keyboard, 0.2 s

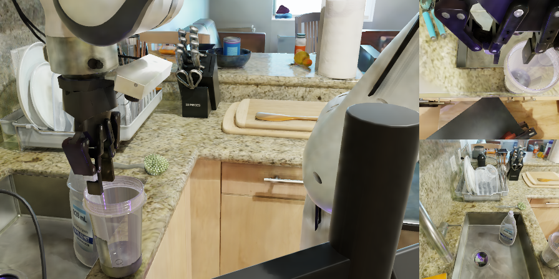R -163 289 530, 2 100 -1, 17 1 99, 40. Camera 644, 0 39 92, 100 0 0

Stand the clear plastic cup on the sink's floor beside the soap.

> f15
